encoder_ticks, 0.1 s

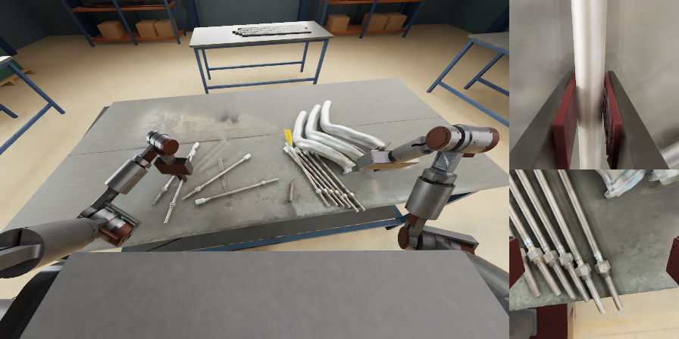R joints 127 -69 -80 -109 21 127 -4, 470 -456 203, 37 -1 -93, 0 -100 1, 84. L joints -118 -75 125 -86 -28 101 -29, 539 402 32, 0 0 -100, -6 -100 0, 13. Torso joints 216. Base. Head 0 54. Camera 60 5 766, 59 1 -81, 0 -100 -2
3493,1260,1141,805,2282,3489,2007,84,703,1199,3471,1070,1728,3199,1715,13,216,0,0,2048,2048,2666

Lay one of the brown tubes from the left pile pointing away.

3493,1260,1141,805,2282,3489,2007,84,704,1199,3471,1070,1730,3194,1715,0,216,0,0,2048,2048,2664
